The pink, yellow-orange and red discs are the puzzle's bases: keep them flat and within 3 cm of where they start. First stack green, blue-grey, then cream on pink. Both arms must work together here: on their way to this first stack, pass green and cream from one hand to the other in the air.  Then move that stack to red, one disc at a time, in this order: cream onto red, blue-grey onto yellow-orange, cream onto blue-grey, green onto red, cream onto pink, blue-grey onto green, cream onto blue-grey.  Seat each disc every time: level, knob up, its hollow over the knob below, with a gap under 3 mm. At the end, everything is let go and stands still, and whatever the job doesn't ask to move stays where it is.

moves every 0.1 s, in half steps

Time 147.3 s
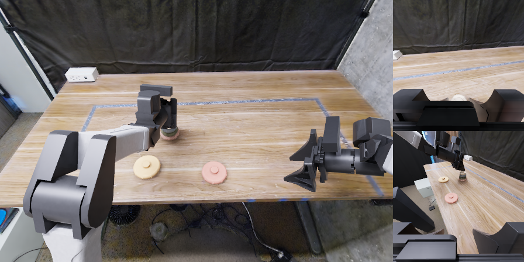C547 R564626331423548542548499588074 L474631393514539591599500484050

L498468496
L498468496
L498472496
L498482496
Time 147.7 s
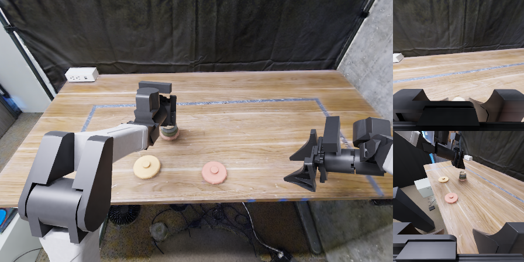C547 R564626331423548542548499588074 L474626393514536592599500484050

L498498495
L498510495
L498516495
L498514496
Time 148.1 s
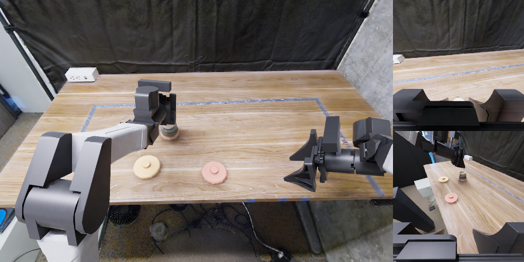C547 R564626331423548542548499588074 L474625393514535592599500484050

L498512496
L498510496
L499508498
L499508498
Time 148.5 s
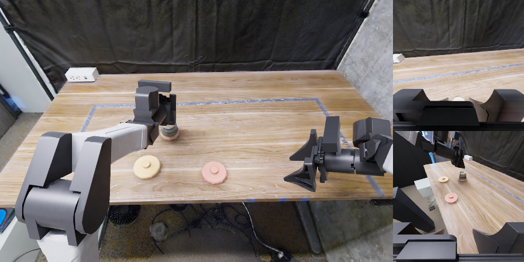C547 R564626331423548542548499588074 L474626393514536592599500484050

L499508498
L500506500
L501516502498502501491
L502526504496502500491
L502526504
L504532505
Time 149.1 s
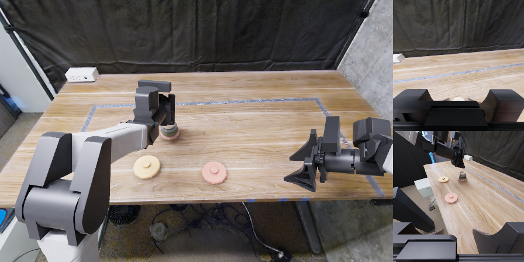C547 R564626331423548542548499588074 L474626393514536592599500484042

L504538505494500501500
L503544507492500501500
L503544507492500501500
L501540508494500501500
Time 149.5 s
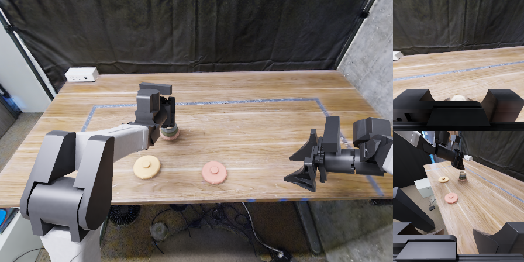C547 R564626331423548542548499588074 L474630393514539591599500484041

L502536505
L501530508496502502500
L503524507
L503522507
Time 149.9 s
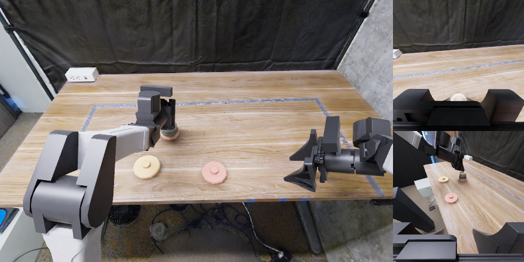C547 R564626331423548542548499588074 L474632393514540590599500484041

L503518507
L501516508
L501516508
L501514506
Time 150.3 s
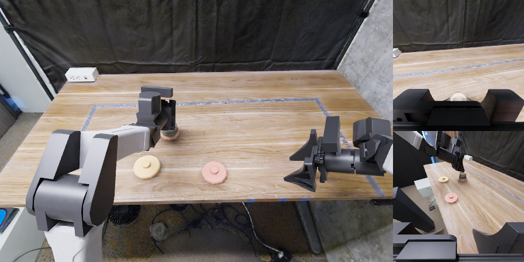C547 R564626331423548542548499588074 L474634393514541590599500484041

L502508504
L502498504
L502492504
L500492504
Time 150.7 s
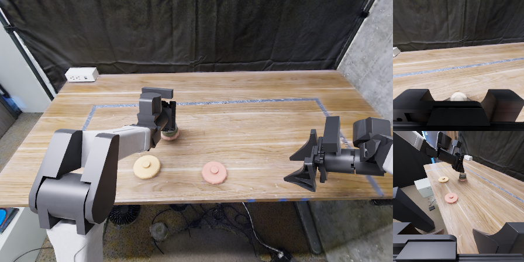C547 R564626331423548542548499588074 L474635393514542590599501484041

L499494503
L501496502
L501496502
hold
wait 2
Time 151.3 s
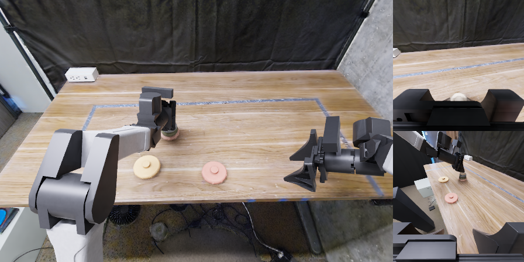C547 R564626331423548542548499588074 L474634394514541590599501484041

L503494501502500499460
L502492504502500499460
L502488505502500499473
L501484506504498498479
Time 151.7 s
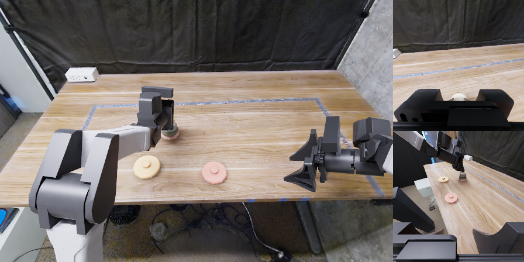C547 R564626331423548542548499588074 L474633394514540590599501484022

L501470506505500498479
L499460503507498497479
L500424500514498496490
L502388499522500495490
L515382474522504495490
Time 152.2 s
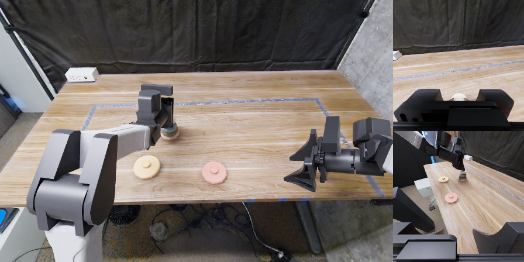C547 R564626331423548542548499588074 L474629394514537592599501484022

L530386449520510495490
L537416435514512496490
L550458425505516498490
L552490420500518500490
